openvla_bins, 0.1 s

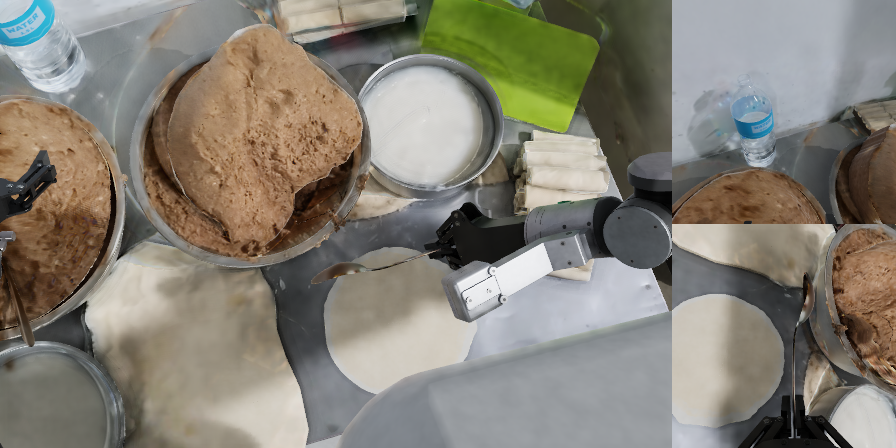R 115 28 838, -63 11 77, -35 -92 -16, 3. L -336 -59 733, -1 -60 80, 100 -2 0, 70. Camera 951, 0 -29 -96

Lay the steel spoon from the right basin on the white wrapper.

130 139 139 138 116 129 0 128 128 128 128 128 128 255
